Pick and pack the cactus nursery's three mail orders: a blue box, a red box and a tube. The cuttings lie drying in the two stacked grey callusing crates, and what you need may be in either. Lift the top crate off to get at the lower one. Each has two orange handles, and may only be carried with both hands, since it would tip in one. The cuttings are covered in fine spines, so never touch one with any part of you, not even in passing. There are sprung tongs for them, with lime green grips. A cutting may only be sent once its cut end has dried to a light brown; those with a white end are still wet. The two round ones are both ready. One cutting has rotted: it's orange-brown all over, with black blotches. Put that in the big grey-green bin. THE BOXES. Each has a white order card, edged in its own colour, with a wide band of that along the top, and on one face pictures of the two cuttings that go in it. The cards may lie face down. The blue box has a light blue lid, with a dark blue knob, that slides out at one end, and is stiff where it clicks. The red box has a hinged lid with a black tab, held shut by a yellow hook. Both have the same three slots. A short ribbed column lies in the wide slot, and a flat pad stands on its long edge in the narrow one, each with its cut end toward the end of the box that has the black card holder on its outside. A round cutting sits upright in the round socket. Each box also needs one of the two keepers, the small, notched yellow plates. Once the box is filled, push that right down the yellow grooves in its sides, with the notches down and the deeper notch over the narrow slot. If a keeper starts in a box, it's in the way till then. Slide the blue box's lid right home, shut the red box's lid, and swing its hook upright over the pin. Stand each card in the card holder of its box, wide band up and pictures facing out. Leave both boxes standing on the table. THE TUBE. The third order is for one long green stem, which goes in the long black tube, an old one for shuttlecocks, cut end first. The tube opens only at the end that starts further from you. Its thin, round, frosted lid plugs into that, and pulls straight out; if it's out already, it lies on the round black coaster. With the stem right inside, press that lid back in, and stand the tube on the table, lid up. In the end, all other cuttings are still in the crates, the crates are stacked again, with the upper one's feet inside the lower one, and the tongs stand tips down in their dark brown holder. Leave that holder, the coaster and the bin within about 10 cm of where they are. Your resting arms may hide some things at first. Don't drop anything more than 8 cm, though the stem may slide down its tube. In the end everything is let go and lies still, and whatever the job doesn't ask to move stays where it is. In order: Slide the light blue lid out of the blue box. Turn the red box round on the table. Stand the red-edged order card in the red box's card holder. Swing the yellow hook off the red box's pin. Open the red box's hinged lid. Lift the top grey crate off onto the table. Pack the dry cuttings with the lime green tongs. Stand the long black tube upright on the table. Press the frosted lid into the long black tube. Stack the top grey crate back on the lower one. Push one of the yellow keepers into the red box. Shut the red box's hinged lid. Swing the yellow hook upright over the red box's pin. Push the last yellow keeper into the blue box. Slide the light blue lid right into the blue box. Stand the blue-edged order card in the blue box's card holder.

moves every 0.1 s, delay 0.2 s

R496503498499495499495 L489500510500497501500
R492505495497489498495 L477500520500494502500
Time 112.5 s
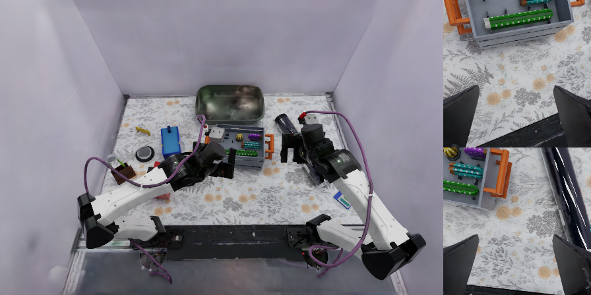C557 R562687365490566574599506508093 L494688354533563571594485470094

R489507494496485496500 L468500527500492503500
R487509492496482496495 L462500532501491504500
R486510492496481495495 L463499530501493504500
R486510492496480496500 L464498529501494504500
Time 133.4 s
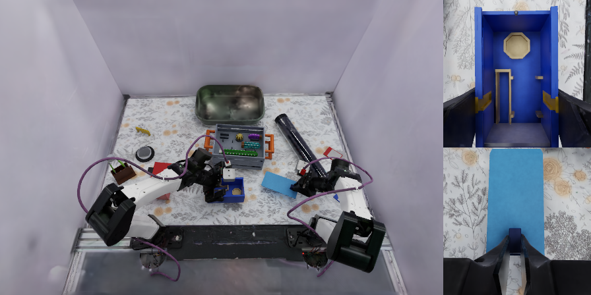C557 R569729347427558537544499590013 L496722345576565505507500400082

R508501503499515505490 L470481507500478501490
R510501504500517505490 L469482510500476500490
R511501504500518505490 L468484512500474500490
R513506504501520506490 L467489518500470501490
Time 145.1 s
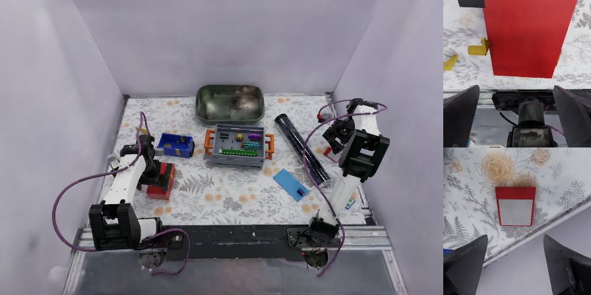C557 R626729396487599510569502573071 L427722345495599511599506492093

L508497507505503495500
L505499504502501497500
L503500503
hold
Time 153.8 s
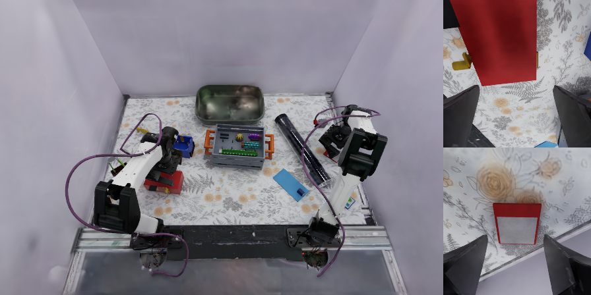C557 R625740396486599509569503573071 L446721358483598510528495596093

R499511500 L514496502509528494500
R498508499 L515498502509529495495
R498507499 L515500502509529495495
R498507498 L516500502510529496495
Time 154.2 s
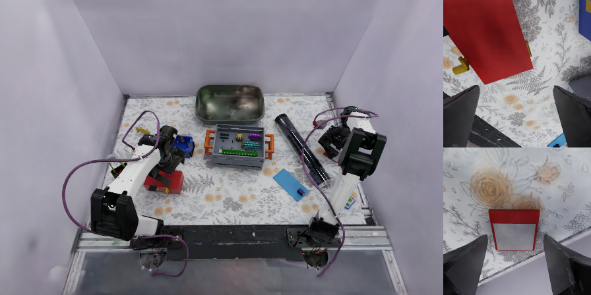C557 R625741397487599510569502573071 L448717360488597522549487586093

R498507498 L515500504511529497500
R498506498 L515500504512529497500
R499504499 L516499506513529498500
R499502500 L516499506513528499500
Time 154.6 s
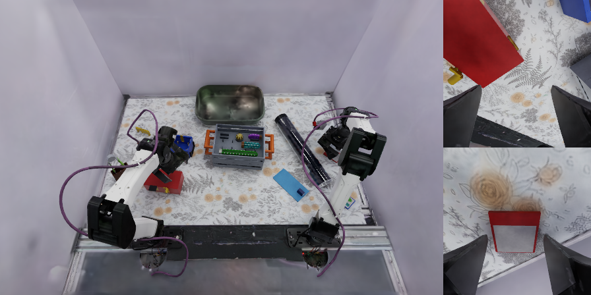C557 R624743396486599510569502573071 L450716361495594533569479570088

L516499507514528499500
L516498507514528500500
L516498508515528500500
L516498508516528501494
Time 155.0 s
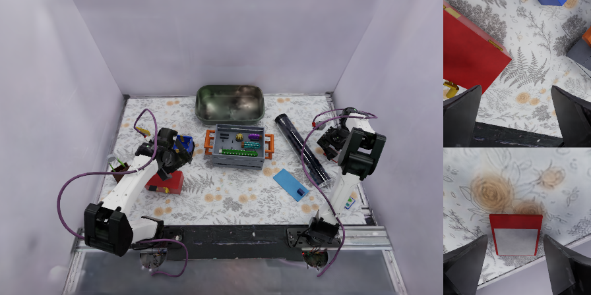C557 R624743396486599510569502573071 L453714363502590544583474549088

L517498509516528501495
L516497509517528502495
L517495510518527502500
L517496510519527503500
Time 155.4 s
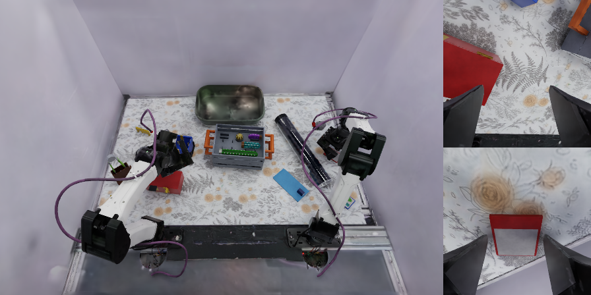C557 R624743396486599510569502573071 L455713365509584554593473526083

L517495510519527503500
L517494511520526504500
L517494511520526504500
L518493511521526505500
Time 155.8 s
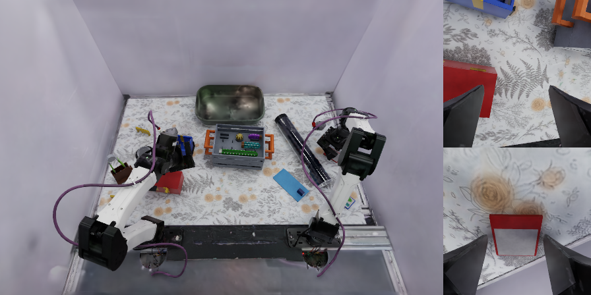C557 R624743396486599510569502573071 L457712367516576563597477502082

L518493511522525505500
L516494509517520503500
L515494509517519502495
L515493509517518502495
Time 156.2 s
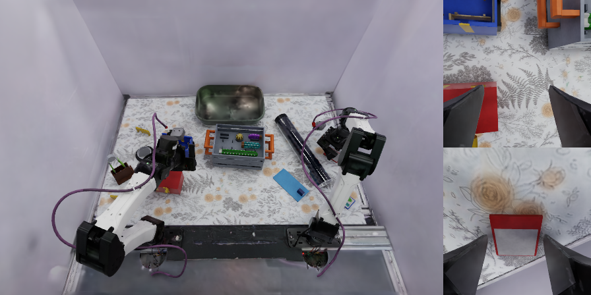C557 R624743396486599510569502573071 L460710369524567570597486481082

L514495507516517502500
L515494507517517503500
L516492508519518503500
L515493507517517503500
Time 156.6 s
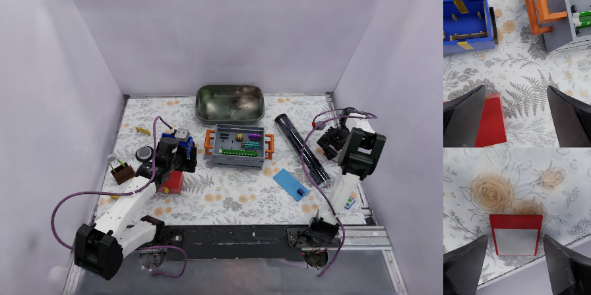C557 R624743396486599510569502573071 L461709371529561574595493469078

L513494505513514501500
L512494504510510499500
L511496503507508498500
L510498501505507497500
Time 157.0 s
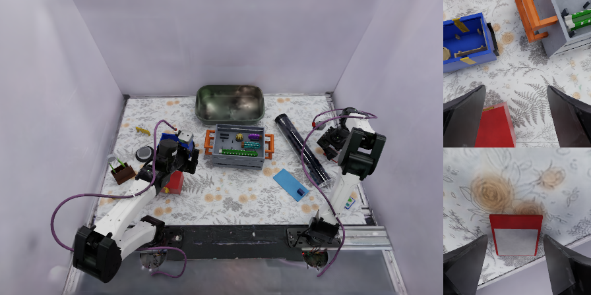C557 R624743396486599510569502573071 L462708373533555577592502460078

L509499500504506497500
L508499500504505497500
L506497501503503497500
L504496502503502498500
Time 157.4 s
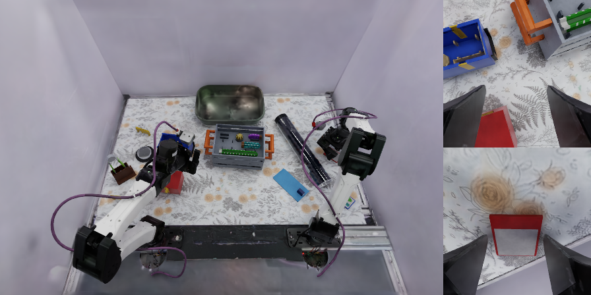C557 R624743396486599510569502573071 L464708373536553577590502456078

L502497502
hold
hold
L498502499
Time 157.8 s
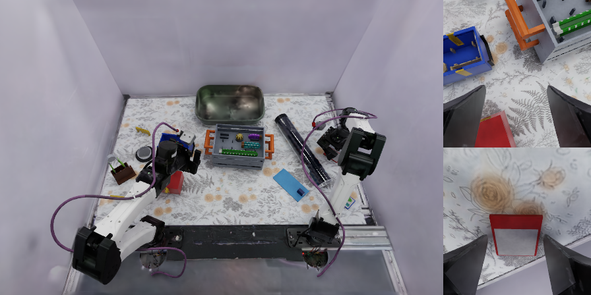C557 R624743396486599510569502573071 L465707373539549577589501454078

L498502499
L499502499
L499502499
L499502499
L498502499
L498502499
L498502499
L499501499
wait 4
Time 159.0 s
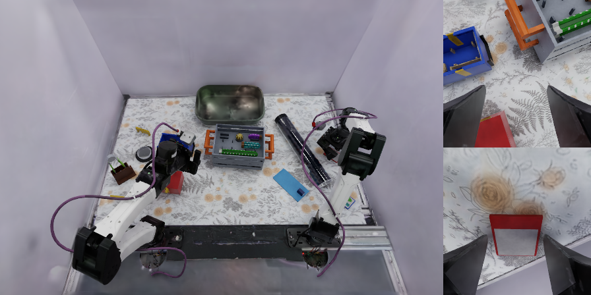C557 R624743396486599510569502573071 L465707373539550577589501454078

hold
hold
R501501500
R501502500
R500502500
R500502500
hold
hold
R501502500
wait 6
R500501500
R500500500
R500500500500500500494
R501500500500500500494
R500500500500500500489
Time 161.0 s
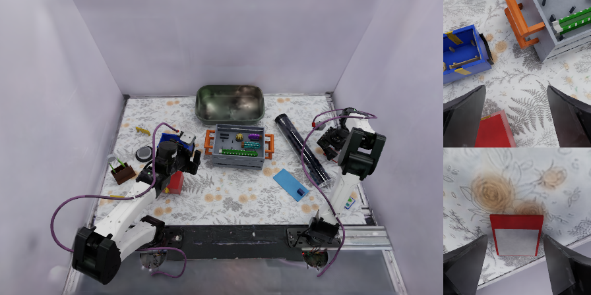C557 R624743396487599509569502573070 L465708373539550577589501454078

R499500499499500501489
R498500498499500501489
R498500498499500502489
R499500499499500501489
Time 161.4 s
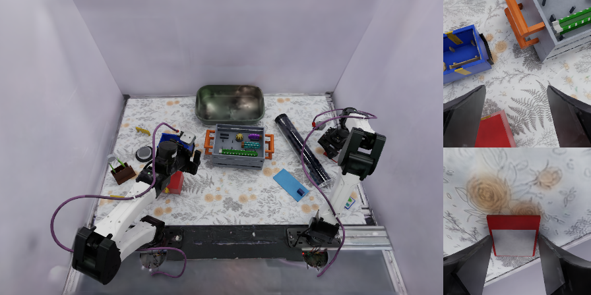C557 R625744397488599510569501573056 L465708373539550577589501454078

R499500499499500501494
R498500499499500501494
R497486498499499501494
R495473498499499501504
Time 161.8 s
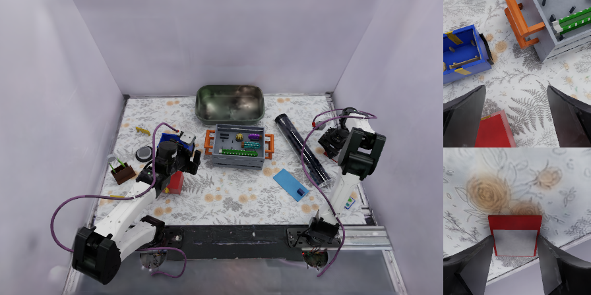C557 R625744397488599510569501573055 L465708373539550577589501454078

R482455493500492501500
R471441492503485500500
R458430488504479500500
R467438493506482499500
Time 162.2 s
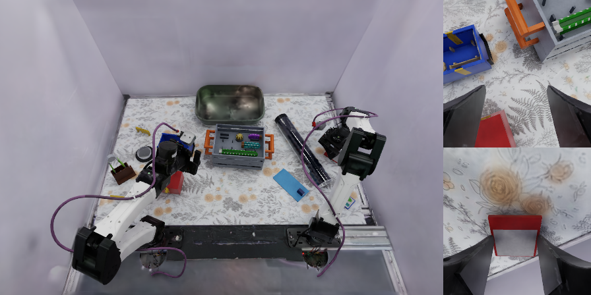C557 R622739394485599504566507575055 L465708373539550577589501454078

R466439489505481499500
R466443486504480499500
R459438483503477499500
R451434482505473499500
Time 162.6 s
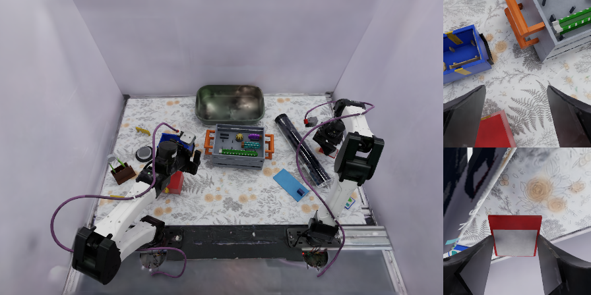C557 R610725390484599502552507585055 L465708373539550577589501454078

R448434481506471500500
R451448478505473500500
R455462477503474501500
R465474481503479500500
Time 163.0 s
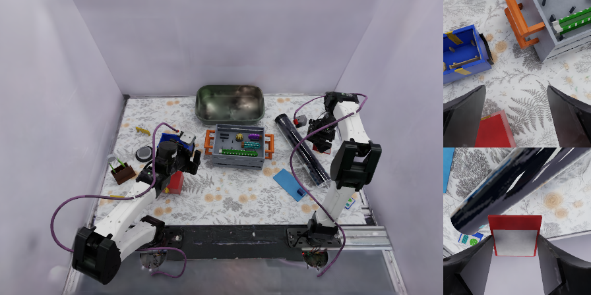C557 R595709385484599500528505596055 L465708373539550577589501454078

R465481482503479501500
R463486481504479501500
R467489483503481501500
R464490482504480501500
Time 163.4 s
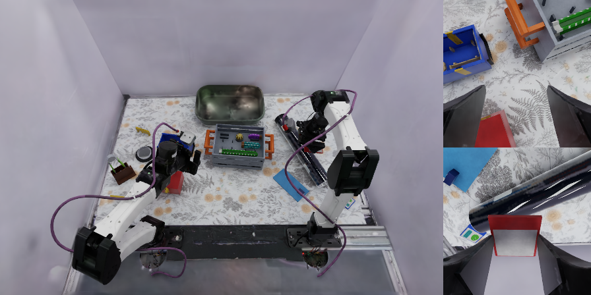C557 R583704380484599496507505600055 L465708373539550577589501454078

R463491483504480501500
R468493484504482501500
R464492485504480501500
R464491485504480502500
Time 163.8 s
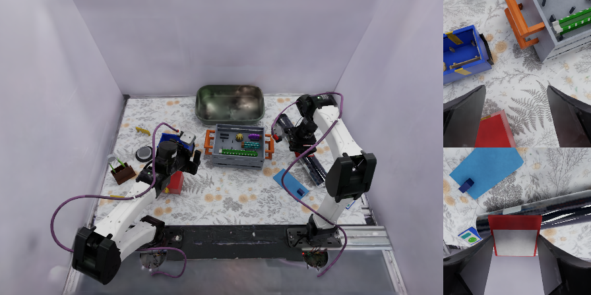C557 R572704374485598492487506599055 L465707373539550577589501454078

R468492486504482502500
R465492483504481502500
R464492482504480502500
R468492484504482502500
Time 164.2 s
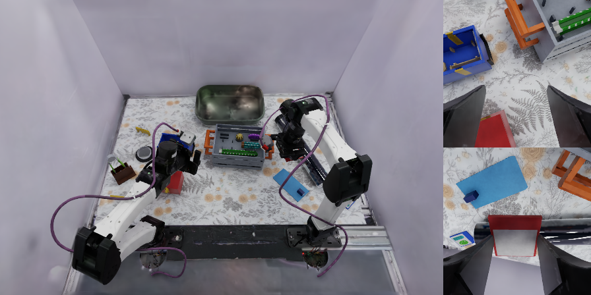C557 R561704370486598489470506595055 L465707373539550577589501454078

R465493483503481502500
R465493483503481502500
R469493485503482502500
R465494484503481502500
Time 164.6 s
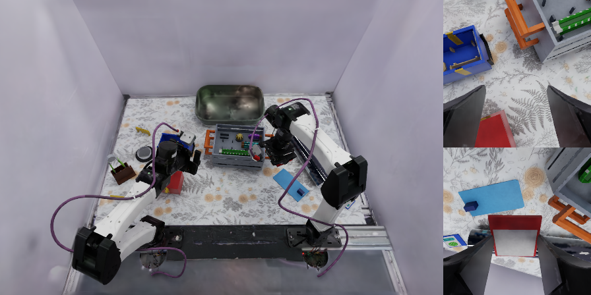C557 R550704365488598487453505588055 L465707373539550577589501454078

R464495485503480503500
R467495488502482503500
R467506490502482503500
R468516493502484503500
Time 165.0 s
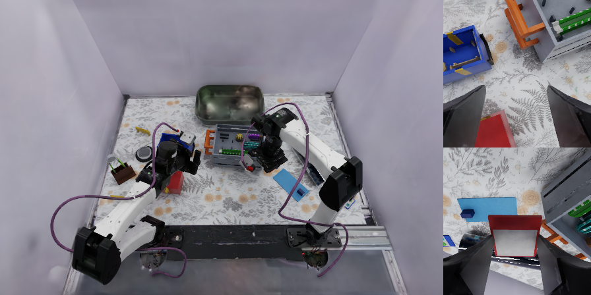C557 R540704359490598485437505577055 L465707373539550577589501454078

R468524493503484503500
R473535495503488503500
R480541500503491503500
R485544506504495504500
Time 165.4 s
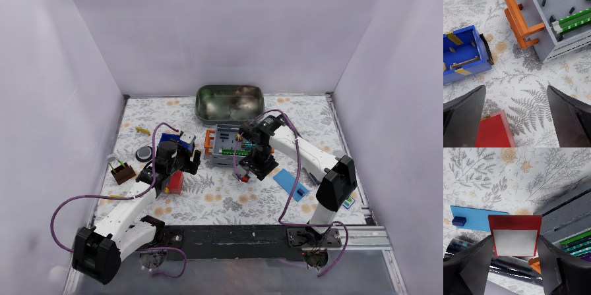C557 R533710354494598482426507567055 L465707373539550577589501454078

R486532509505496505500
R486532510505497506500
R486531510506497506500
R488534508505497505500
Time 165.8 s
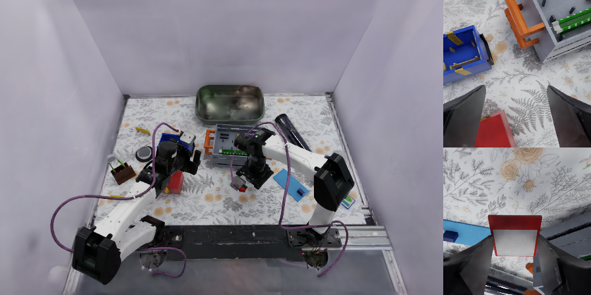C557 R532723354495598481425508565055 L465707373539550577589501454078

R489532508504497505500
R488521509505497505500
R488516509505498505500
R490513508505498505500
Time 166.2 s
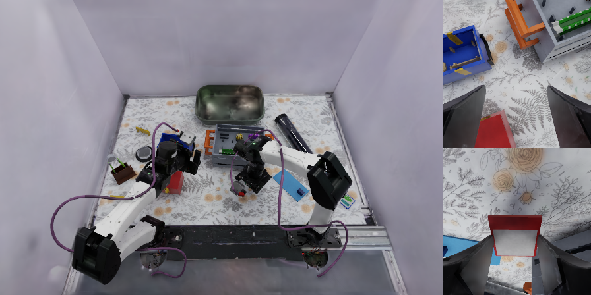C557 R532733354495598481424508565055 L465707373539550577589501454078

R491514507504498504500
R493514505503498503500
R492511505503498503500
R493508505503498503500
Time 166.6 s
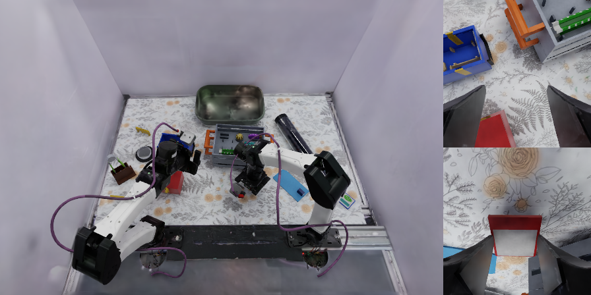C557 R531737354493598483424506565055 L465707373539550577589501454078

R493508505503498503500
R493508504503498503500
R494509504503498503500
R494506504502498503500
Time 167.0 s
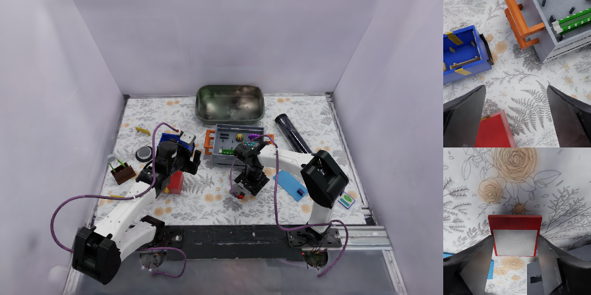C557 R531740355493598483424505565055 L465707373539550577589501454078

R494503504502498503500
R494501504502498503500
R494500504502498503500
R494499504502498502500
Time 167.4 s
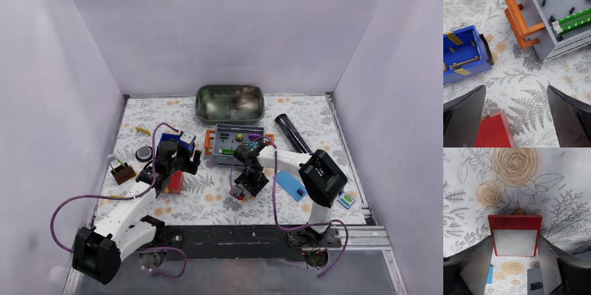C557 R531741355493598483424505565055 L465707373539550577589501454078

R494499503502498502500
R495499503502498502500
R495499502502499502500
R497499501
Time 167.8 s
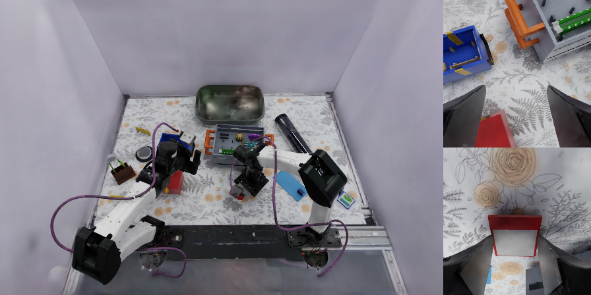C557 R530741355492598484424504564055 L465707373539550577589501454078

R498499500
hold
hold
hold
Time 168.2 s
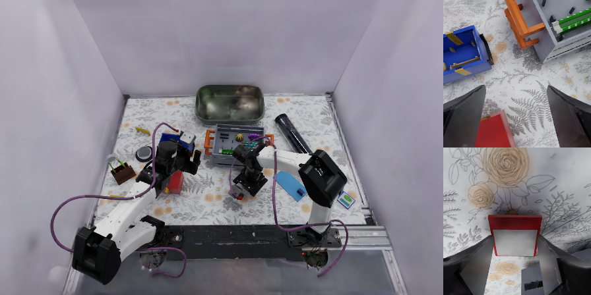C557 R529742356491598485423502564055 L465707373539550577589501454078

hold
hold
hold
hold
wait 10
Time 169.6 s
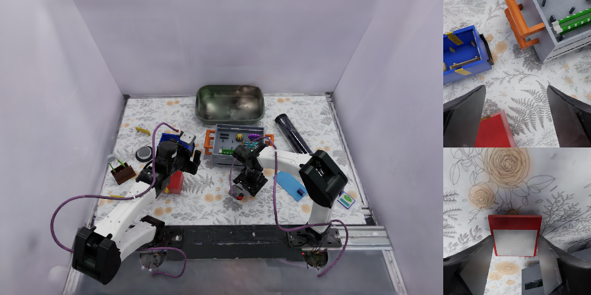C557 R529741355491598485423502564055 L465707373539550577589501454078

R501500500500500500521
R501500500500500500521
R501500500500500500517
hold
hold
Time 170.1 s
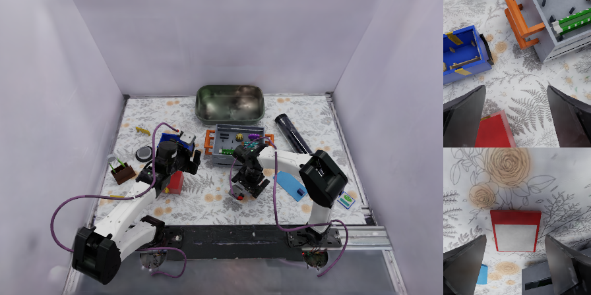C557 R529741355491598485423502564076 L465707373539550577589501454078

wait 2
R500485501
R500470501
R500456501
R498460503
R501459504501505499500
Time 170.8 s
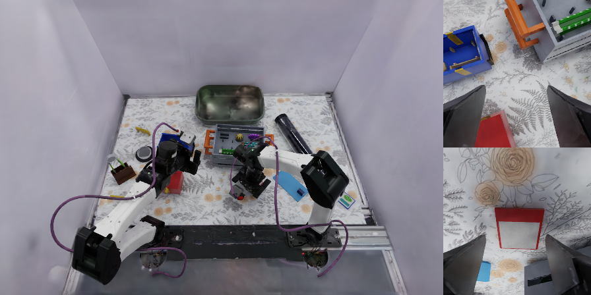C557 R529736355491598485423502564076 L465707373539550577589501454078

R506461503500510497500
R507455506500513497500
R506464506501511497500
R509462506501514497500
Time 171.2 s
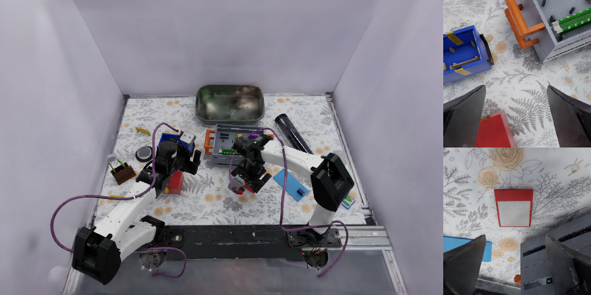C557 R528725356489599487426500567076 L465707373539550577589501454078

R512461507501517496500
R511457510502519496500
R512454514503523497500
R514456513502525496500
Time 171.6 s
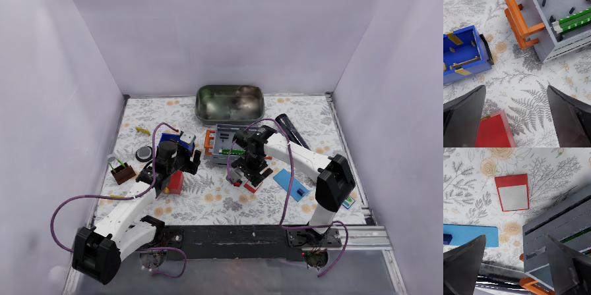C557 R529713358487599491434499575076 L465707373539550577589501454078

R516466513502528495500
R516475514502530495500
R515491513500528495494 L514497496500501500500
R513499514500527495494 L528494491500503500500
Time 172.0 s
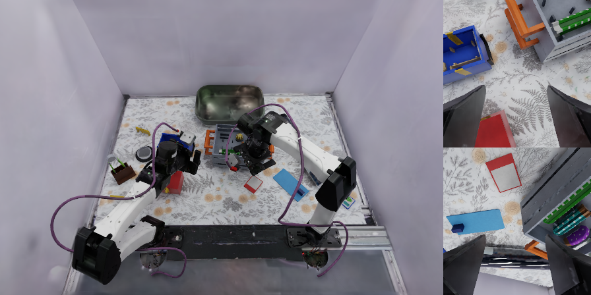C557 R531699362485599498453494588076 L465707373539550577589501454078

R509502515501524496495 L536491489500503500500
R507502516502523498500 L538491489500502500500
R505501518503522499500 L534494490499499501500
R505501519504521499500 L532497490499498501500
